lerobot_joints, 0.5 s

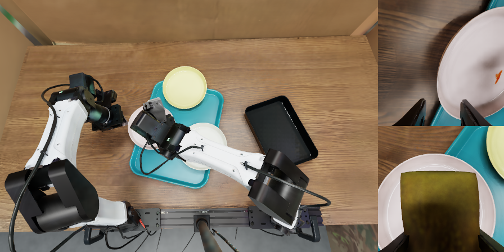R joints 59 116 87 -29 18 36, 312 160 115, 54 30 -78, 35 -93 -11, 48. L joints 14 97 72 -60 13 2, 320 288 109, 13 -21 -97, 16 -96 23, 31. Camera 66 36 788, 33 1 -94, -2 -100 -2
{"right_j1.pos": 58.6, "right_j2.pos": 115.5, "right_j3.pos": 86.9, "right_j4.pos": -28.9, "right_j5.pos": 18.0, "right_j6.pos": 35.8, "right_grip.pos": 51, "left_j1.pos": 14.1, "left_j2.pos": 97.2, "left_j3.pos": 71.5, "left_j4.pos": -60.0, "left_j5.pos": 13.1, "left_j6.pos": 1.7, "left_grip.pos": 33}

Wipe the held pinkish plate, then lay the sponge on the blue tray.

{"right_j1.pos": 58.6, "right_j2.pos": 115.4, "right_j3.pos": 86.7, "right_j4.pos": -27.9, "right_j5.pos": 18.6, "right_j6.pos": 36.0, "right_grip.pos": 9, "left_j1.pos": 13.8, "left_j2.pos": 97.3, "left_j3.pos": 69.3, "left_j4.pos": -60.1, "left_j5.pos": 11.5, "left_j6.pos": 1.6, "left_grip.pos": 34}
